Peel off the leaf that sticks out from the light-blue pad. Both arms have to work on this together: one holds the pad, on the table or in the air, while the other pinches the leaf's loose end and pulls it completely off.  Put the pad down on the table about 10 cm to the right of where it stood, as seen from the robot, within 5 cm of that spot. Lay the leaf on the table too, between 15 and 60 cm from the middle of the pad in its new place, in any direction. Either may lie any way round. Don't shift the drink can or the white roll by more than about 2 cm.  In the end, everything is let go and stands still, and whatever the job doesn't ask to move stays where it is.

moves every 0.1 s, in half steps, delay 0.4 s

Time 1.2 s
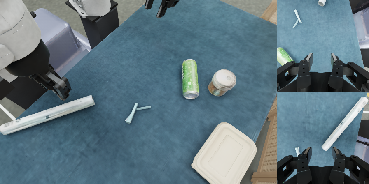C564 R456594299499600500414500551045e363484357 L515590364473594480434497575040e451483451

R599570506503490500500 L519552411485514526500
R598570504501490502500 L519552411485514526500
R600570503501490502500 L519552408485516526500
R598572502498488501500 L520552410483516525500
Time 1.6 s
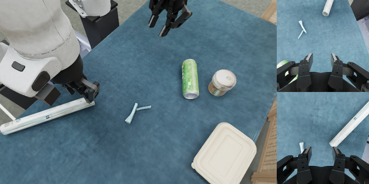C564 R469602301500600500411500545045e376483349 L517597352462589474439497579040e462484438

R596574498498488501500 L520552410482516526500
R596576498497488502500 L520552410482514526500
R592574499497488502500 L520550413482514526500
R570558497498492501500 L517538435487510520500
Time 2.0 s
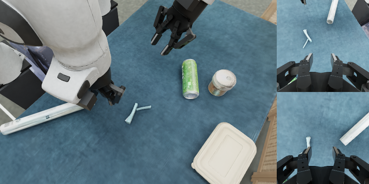C564 R480609302500600501409500541045e387485343 L518603342452582471444496582040e470488426

R553562498 L517532445488508517500
R536562495 L514524452488508517500
R525560494 L511516457486506515500
R520558497 L510514460488506514500
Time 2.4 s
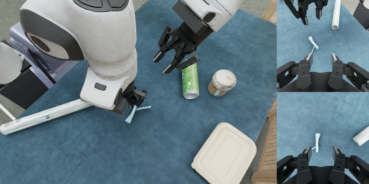C564 R492617303500600501406500534045e399490337 L520609330441574468450497586040e480495413

R520552497 L509514466490504513500
R518538497 L505512474493504510500
R515534496 L506510478493504510500
R512530496 L504508479492504509500
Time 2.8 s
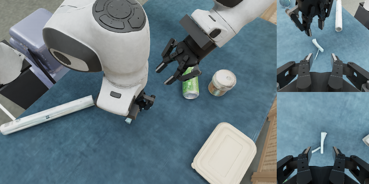C564 R498625303500600502405500532045e406494333 L522614322435569467453498588040e486502406

R511532494 L504508479492502509500
R509534496 L504508482492502509500
R509536496 L504510482493502510500
R509534496 L502508483494502509500
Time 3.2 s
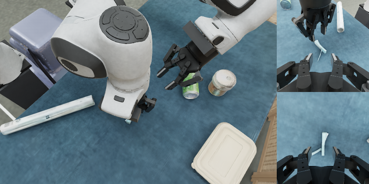C564 R499629303500600502405500532045e409496332 L522615319433566467455498589040e489505403

R509528496 L504506485493502508500
R508522494 L503504488495502506500
R508518494 L501502492495500506500
R510516493 L501502494495500506500
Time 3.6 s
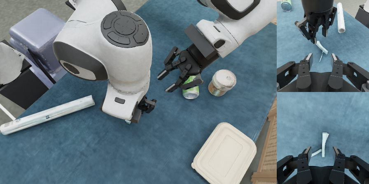C564 R499632303500600502405500532045e410497331 L523616318431565467456499590040e490507402

R509516496 L501502494495500506500
R506512498 L502502496496500505500
R503508498 L502504496
L502502496
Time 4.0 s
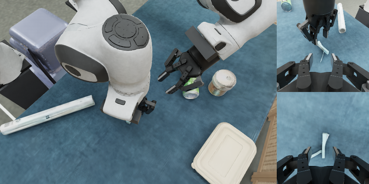C564 R499633303500600502405500532045e411498331 L523617317431564467456499590040e491508402

hold
R499496498
R498496501
R497496502
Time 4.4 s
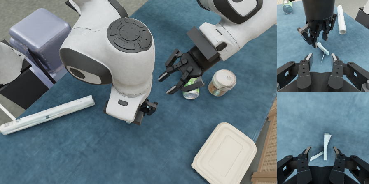C564 R500635303500600501405500533045e413499330 L523617316429562466456499590040e492509402

R497496502
R497496502
R497496502
R497496502
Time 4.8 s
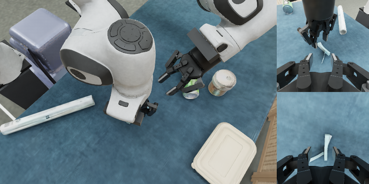C564 R500635303500600500405500533045e413500330 L523617316429562466456500590040e493509401

R497496502
R495510504
R494524505
R492536506
R490544507
R492548506
R492544503
R496536501
R497532500
R497528500
R496530501
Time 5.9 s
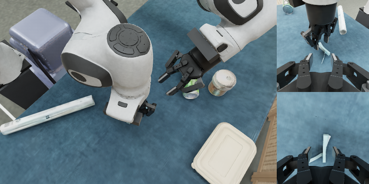C564 R499639303500600500405500532045e414500330 L523617316429562466456500590040e493509401

R496528501
R497524500
R496518498 L498502504
R496514498 L498502504
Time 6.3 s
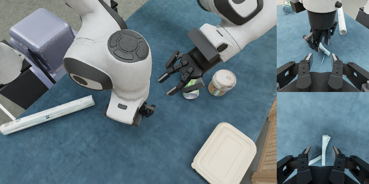C564 R499642304500600501405500532045e416502329 L523617316429562466456500590040e493509401

R498512497
R499512498
R497510500
R497510500
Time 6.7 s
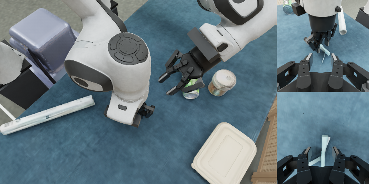C564 R499644304500600501405500532045e417503328 L523617316429562466456500590040e493509401

R498506501
hold
hold
hold
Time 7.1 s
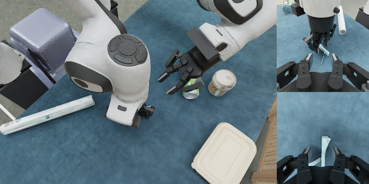C564 R499645304500600500405500533045e417503328 L523617316429562466456499590040e493509401

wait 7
R500496500498500501460
R500496500498500501460
R500496500500500500460
R500496500500500500470
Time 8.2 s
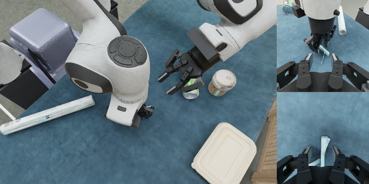C564 R498646304500600500405500533045e418504328 L523617316429562466456499590040e493509401

R500496497500500500485
R499496498500500500491
R500498500500500500491
R500498500500500500491
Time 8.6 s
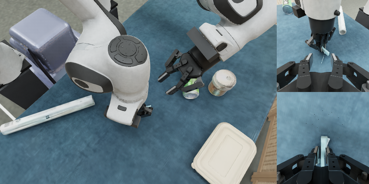C564 R498646304500600500405500533012e418504328 L523617316429562466456499590040e492509401

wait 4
R498482501501494502491
R498462501501490502491
R502434496501478502491
R504412492501468502491
R509406488501464502491 L488510494
R510408483503462500491 L477518490
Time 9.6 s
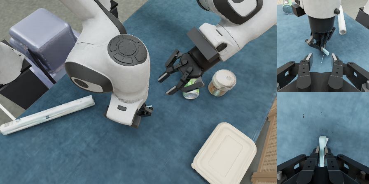C564 R499645304500600500405500533009e418503328 L523617316429562466456499590040e492509401

R510430483503468500491 L464530485500498500500
R506452485504474502491 L458534481
R504476492504482502491 L464526482
R502492499507486502491 L468520481495494504500
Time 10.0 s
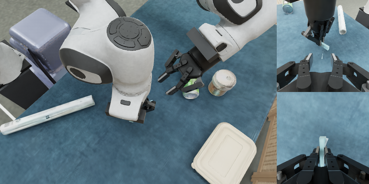C564 R500636303500600499403500522009e413499331 L523617316429562466456499590040e492509401

R502502503507490502491 L476516481495494504500
R501504504507494502491 L480514483494494502500
R501504504506494501491 L480514483494496502500
R502504503506496501491 L484510485494496502500
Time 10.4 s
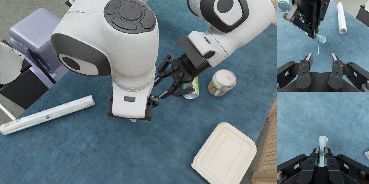C564 R501625300501600497401501510009e409496332 L518622315430564467456498590040e491509400

R502504503506496501491 L484508485494498502500
R504504502 L485508484492498503500
R504504502 L485508484492498503500
R507504502 L485508484492498503500
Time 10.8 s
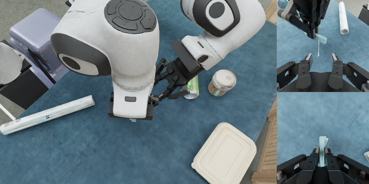C564 R501625300500600498400500507009e408496332 L514625314431564466454497589040e490509399

R504506502 L489508486494498502500
R504506502 L493506488493498500500
R501504502 L498504487493498500500
L498502487491498502500
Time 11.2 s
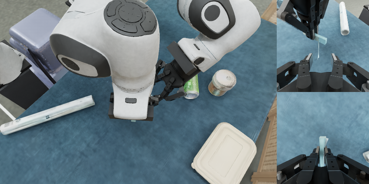C564 R501625300500600500400500506009e408496331 L512626313430563466454497589040e490509399

L498500487492500503500
L499500488492500503500
L498500491494500502500
L500502493
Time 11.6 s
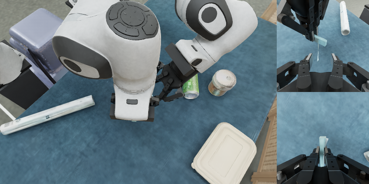C564 R501626300500600500400500506009e409497330 L511627313431564466453497588040e489509399

L502502496
L502502499
L504502499
L504500499
